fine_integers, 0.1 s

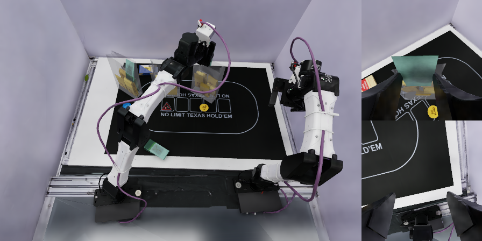R 255 -393 262, 43 -15 -89, -33 -95 1, 86. L 503 -114 331, 73 -65 -22, -66 -75 3, 50. Camera -147 67 933, 48 -6 -88, -8 -100 2
25489,-39282,26205,29377,-4889,7022,8606,50296,-11373,33117,20158,-7366,16001,4952

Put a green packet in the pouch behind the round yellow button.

25393,-38996,25145,29746,-4853,6253,8620,50706,-12557,35811,18988,-7555,16834,3463
